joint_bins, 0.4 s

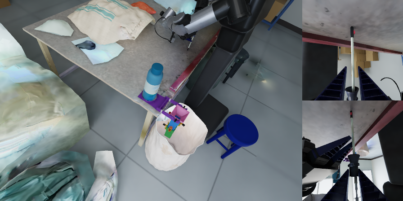R joints -43 -46 47 -100 -103 73 14, 220 -8 182, -38 62 -68, -86 -50 3, 22. L joints -46 27 -46 -62 102 89 19, 224 0 105, -57 -58 -58, 71 -70 0, 27. Camera -246 1158 868, 29 -51 -81, -72 -67 17

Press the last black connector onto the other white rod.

134 135 133 142 134 123 113 0 117 138 136 136 137 145 132 69
